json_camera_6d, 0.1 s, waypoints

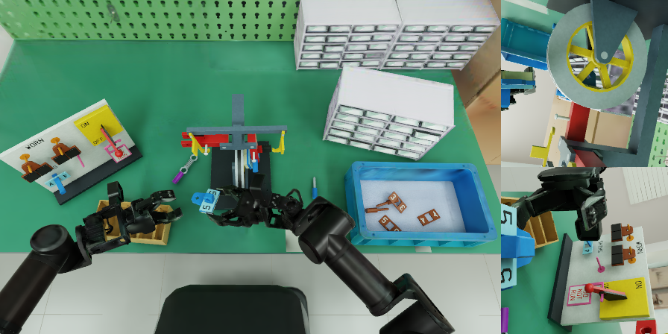R -96 98 852, -94 -9 33, 27 -77 58, 70. L -189 96 839, 92 -33 23, -2 -60 -80, 82. Camera 990, 0 -43 -90
{"right": {"position": [-0.096, 0.098, 0.852], "rotation": [-0.202, -0.637, -0.744, 0.275, -0.766, 0.581], "gripper": 0.070}, "left": {"position": [-0.189, 0.096, 0.839], "rotation": [-0.403, -0.726, 0.557, -0.021, -0.601, -0.799], "gripper": 0.082}}

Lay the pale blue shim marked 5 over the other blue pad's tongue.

{"right": {"position": [-0.098, 0.098, 0.851], "rotation": [-0.197, -0.639, -0.744, 0.272, -0.765, 0.584], "gripper": 0.029}, "left": {"position": [-0.189, 0.097, 0.839], "rotation": [-0.404, -0.727, 0.555, -0.018, -0.601, -0.799], "gripper": 0.082}}
